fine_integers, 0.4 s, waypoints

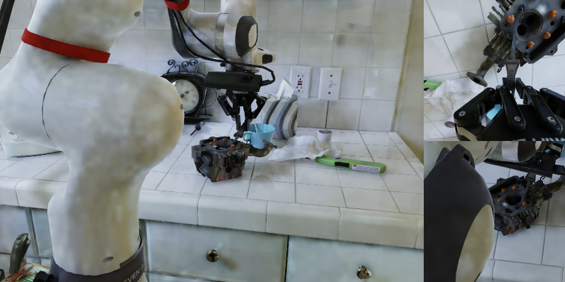R 615 -43 114, 21 -2 -98, 7 100 -1, 21. Camera -369 -282 429, 89 30 -34, 32 -95 0
61514,-4328,11392,959,29326,-181,2101

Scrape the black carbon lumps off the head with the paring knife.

61047,-6504,10847,950,29365,-177,0
